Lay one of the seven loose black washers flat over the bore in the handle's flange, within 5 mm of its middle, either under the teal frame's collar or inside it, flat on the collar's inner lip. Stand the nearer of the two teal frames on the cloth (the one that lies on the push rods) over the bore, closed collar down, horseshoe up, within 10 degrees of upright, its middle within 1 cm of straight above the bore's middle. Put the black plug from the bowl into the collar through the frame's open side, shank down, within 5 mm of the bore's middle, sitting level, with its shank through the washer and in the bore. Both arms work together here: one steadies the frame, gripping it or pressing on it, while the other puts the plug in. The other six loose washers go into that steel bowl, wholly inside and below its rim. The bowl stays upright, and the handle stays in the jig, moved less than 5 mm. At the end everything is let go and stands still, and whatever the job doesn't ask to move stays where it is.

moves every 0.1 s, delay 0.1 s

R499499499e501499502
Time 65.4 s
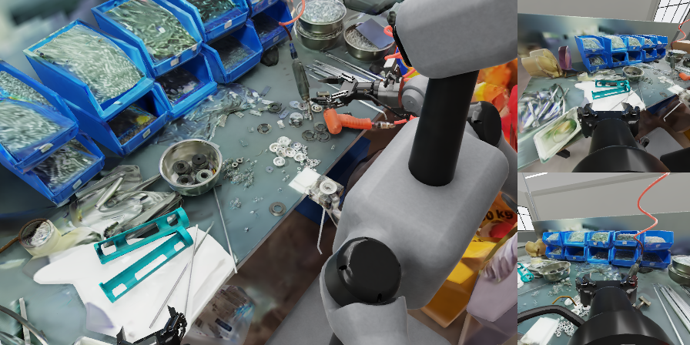C551 R542712500412528539541501591087e668720410 L448711334465558574590497544088e557674243

R496497498501498500500e502497506
R491495494502495499500e505494514
R486494491502493499500e507491521
R482492489503491499500e508488526
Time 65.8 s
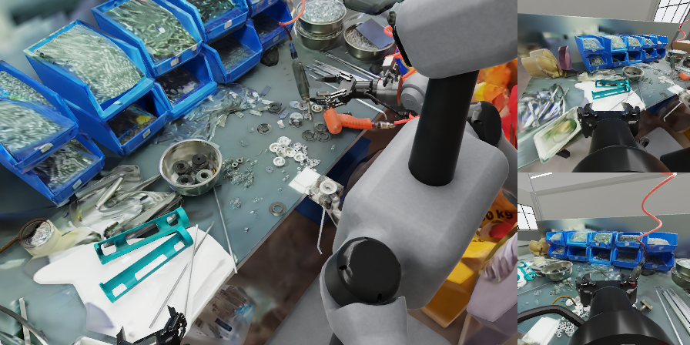C551 R539710498411528536537499593087e670718414 L448711334465558574590497544088e557674243

R479491486503490499500e508484532
R477490483504488499500e509480537
R475491480504487498500e508475542
R474493476504485496500e506470546
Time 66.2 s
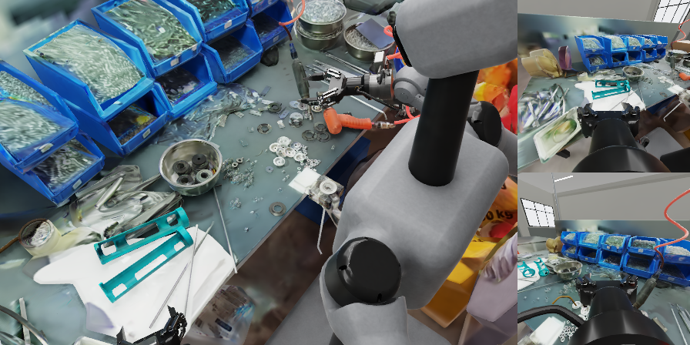C551 R530705491407528522521493597087e673710428 L448711334465558574590497544088e557674243

R474494472504484496500e503465548
R475495469504484496500e500461549
R477499467504483494500e496456550
R478502466504483493500e491450550
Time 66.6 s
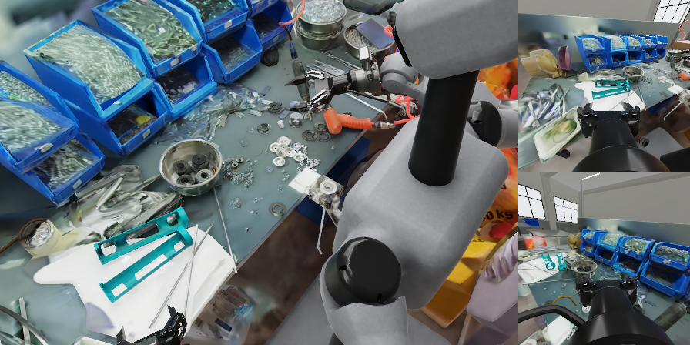C551 R519703479406533502498487599087e674695448 L448711334465558574590497544088e557674243

R480504465504483493500e486446549
R484507464503484492500e481442545
R487510465503484491500e476439542
R490514465503484490500e470437538
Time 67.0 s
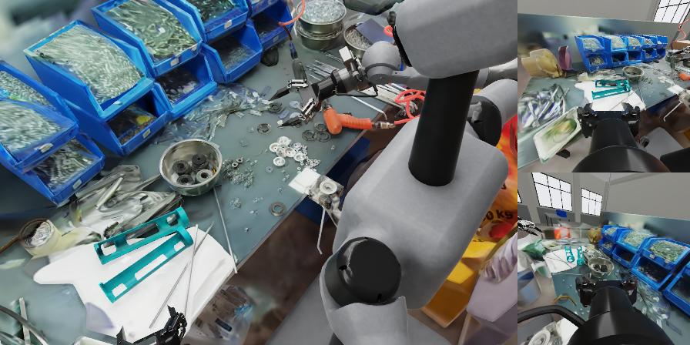C551 R511704463412543481472484594087e668672467 L448711334465558574590497544088e557674243

R493517467503485489500e464436532
R496518469503486488500e459436526
R499519473504488488500e456436519
R501520476504489488500e453438512
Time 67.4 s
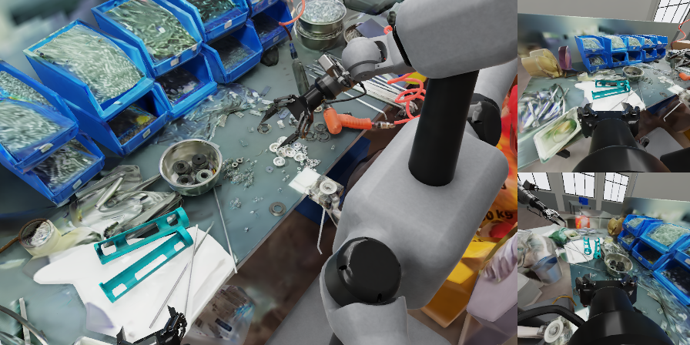C551 R509710449426557465449487585087e652646480 L448711334465558574590497544088e557674243

R502521479504490488500e450440506
R503521483505491488500e447443500
R505521486505492488500e447447494
R506521490505493489500e448452488
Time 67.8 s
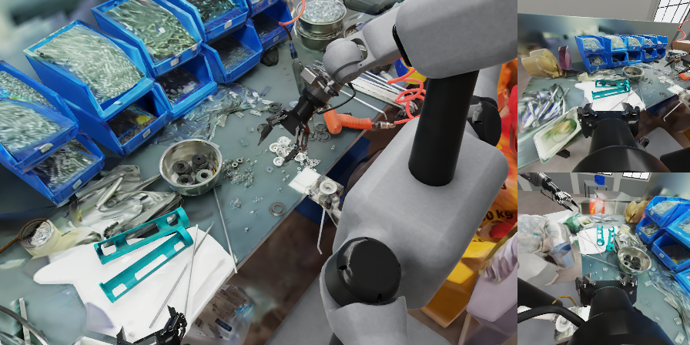C551 R510719439443571459436492576087e631621482 L448711334465558574590497544088e557674243

R506519493505494490500e449457484
R506518495506495490500e451462480
R505517497506495491500e453467478
R505515499506496492500e456472476
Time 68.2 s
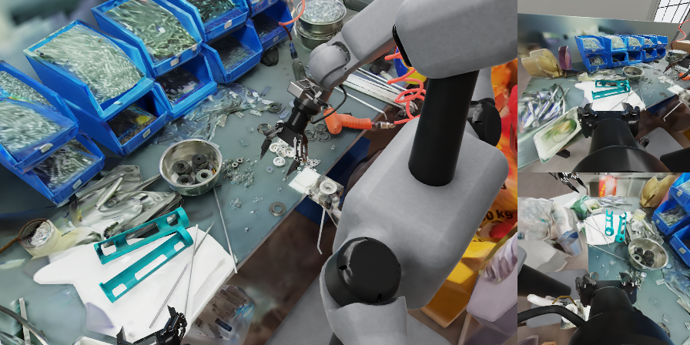C551 R512726435457581460428497570087e610604475 L448711334465558574590497544088e557674243

R505514501505497493500e461476476
R504512501505498494500e465481476
R503510503505498495500e470485478
R501507503504498496500e475488481
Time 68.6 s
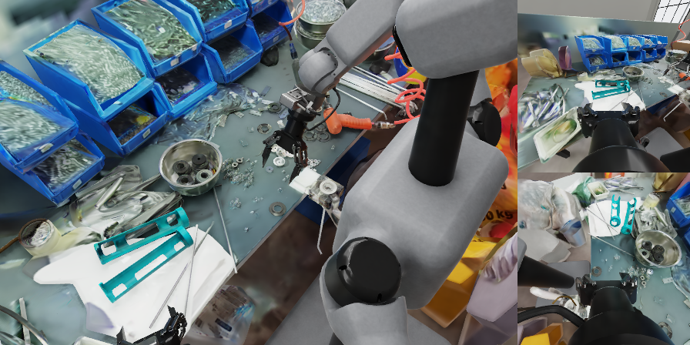C551 R514732434468587464425500566087e595594466 L448711334465558574590497544088e557674243

R501506503503499497500e481492484
R501504502503499498500e487494488
R500502503e492497493
R499500502e497499497
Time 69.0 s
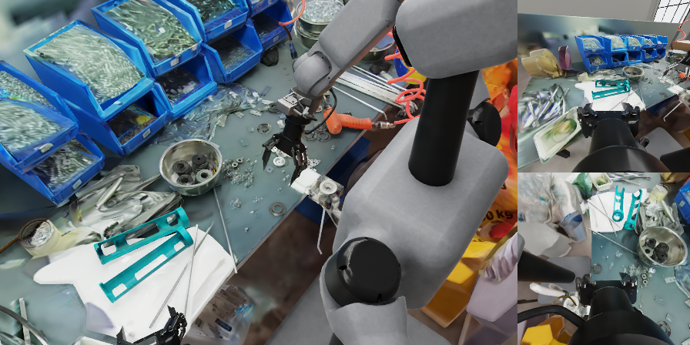C551 R515734435472590467424500565087e587591460 L448711334465558574590497544088e557674243

R499500502
R499500502
hold
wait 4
R500503497500494500469
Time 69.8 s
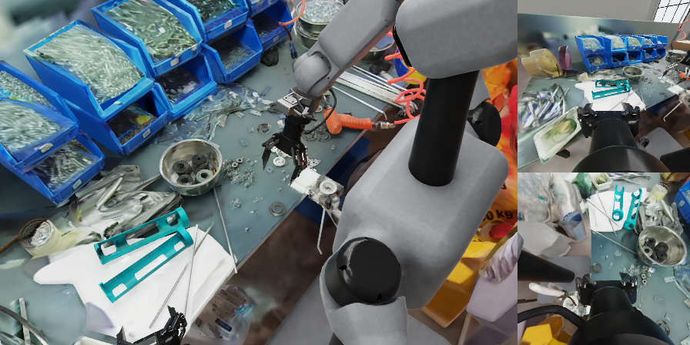C551 R515734435472590467424500565087e586591459 L448711334465558574590497544088e557674243

R500506494500488500469
R501510489500482499478
R501512487500477499494
R500513487499475499500e481519513
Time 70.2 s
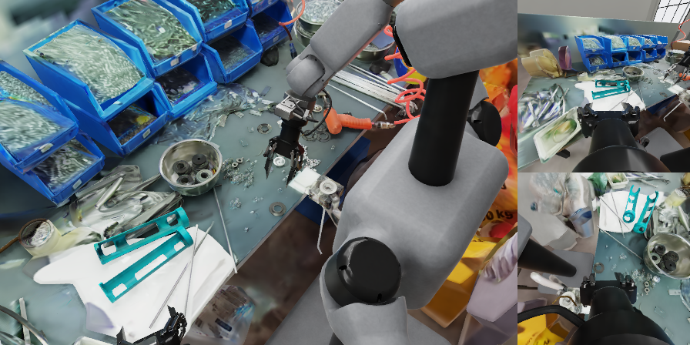C551 R515737433479591463412499547057e581593460 L448711334465558574590497544088e557674243

R500514487499476500500e483521515
R498513487499476501500
R500513487500475500500
R499516491500484500500e484521511
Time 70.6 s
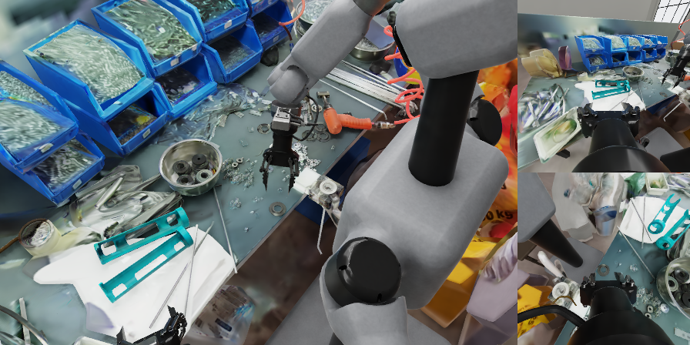C551 R516743428494590458401499512057e573600464 L448711334465558574590497544088e557674243

R499520494500492499500e491524517
R501513496499497499500
R500503497
hold
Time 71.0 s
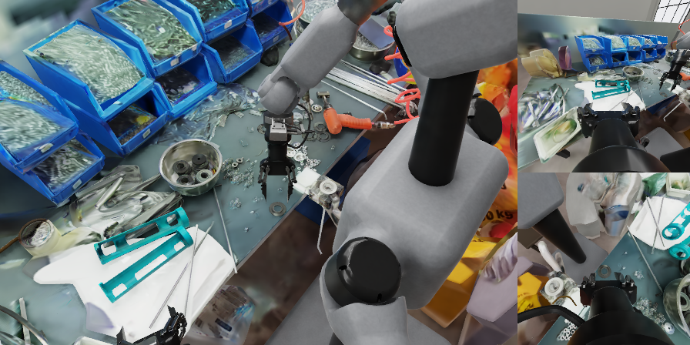C551 R516748426500590457400500501057e568607467 L448711334465558574590497544088e557674243

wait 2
R500506494
R501513490
R502513491
R503508494e503512512
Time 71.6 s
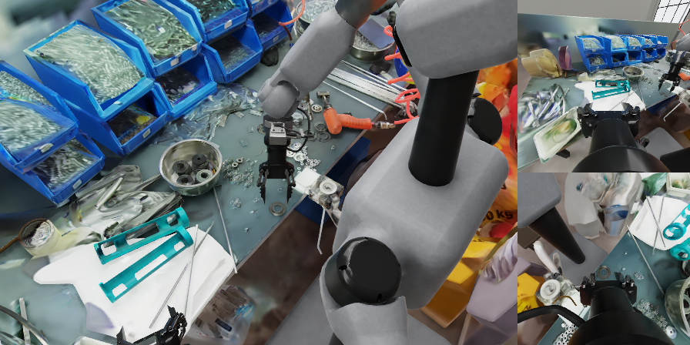C551 R515751424499590457400500501057e567608468 L448711334465558574590497544088e557674243

R502505497e507512514
R502503496
R502503497
R502503499
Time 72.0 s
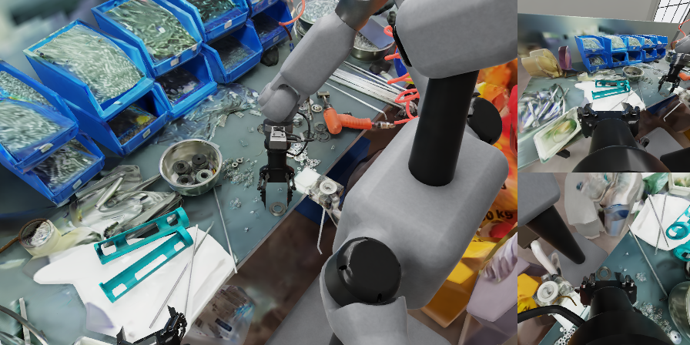C551 R515753423499590457400500501057e568612471 L448711334465558574590497544088e557674243

R502503499e503506506
R502503499e503506506
R502502499
R503502500
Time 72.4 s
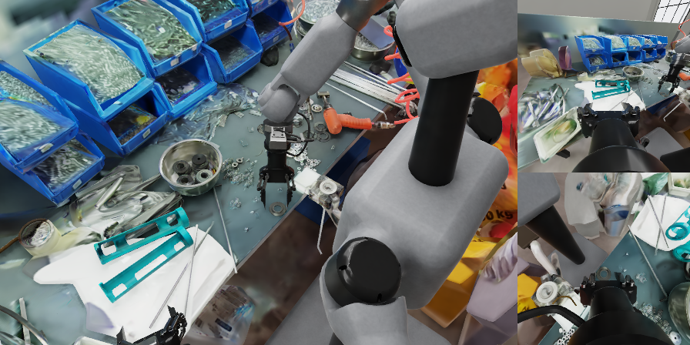C551 R515753423499590457400499501057e569613472 L448711334465558574590497544088e557674243

R503503500
R503502500
R502502500
R502502500
R503502500
R503502500
R502502500
R502502500
R503502500
R503501500
R502499500
R502499500500500499473
R502499500500500499473
R502500500500500500481
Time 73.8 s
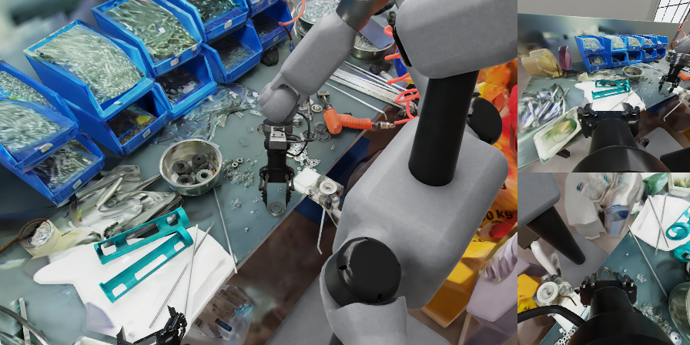C551 R515753423499590457400500501047e569613472 L448711334465558574590497544088e557674243

R502500500500500500485
R501500500500500500485
R501500500500500500485
R502484500
R502467500
R509454509500502501490
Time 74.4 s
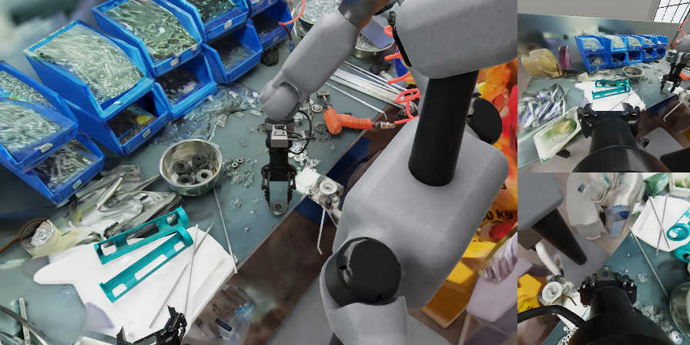C551 R517749423500590457400501501046e573610472 L448711334465558574590497544088e557674243

R521451515500504501490
R538470525500507501490
R549489530500509501490
R553500530500510500490
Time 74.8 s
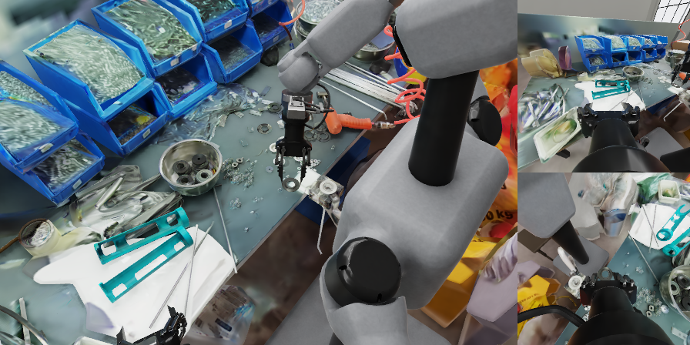C551 R528735432496591458400500508046e593601472 L448711334465558574590497544088e557674243

R548500527500509500490
R537502518499505500490
R527503511
R512501504
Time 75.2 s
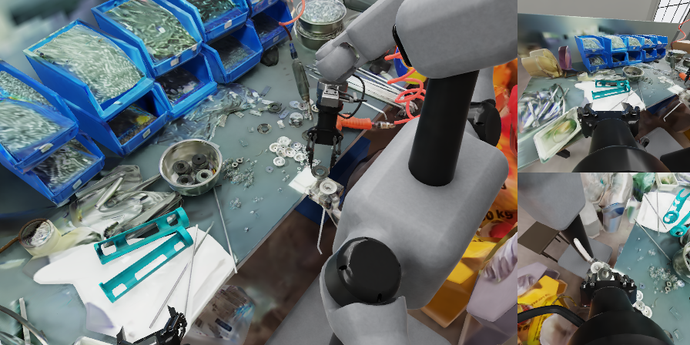C551 R547736442493591458402501518046e614601474 L448711334465558574590497544088e557674243

R502499501
R498499500
R498499500
R498499500
R498499500
hold
R502503489
R505506479
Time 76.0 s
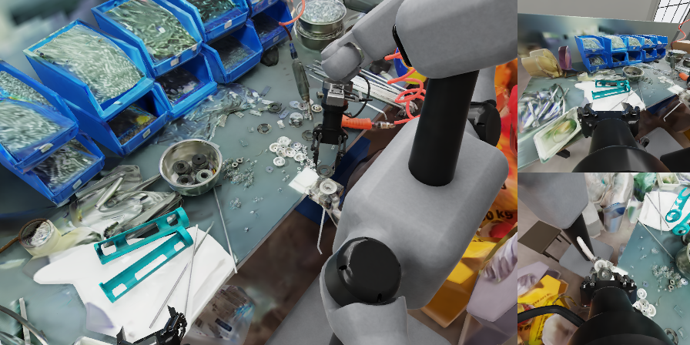C551 R549736442492590458402500518046e616602474 L448711334465558574590497544088e557674243

R508508476
R507509479
R504509487
R503509494
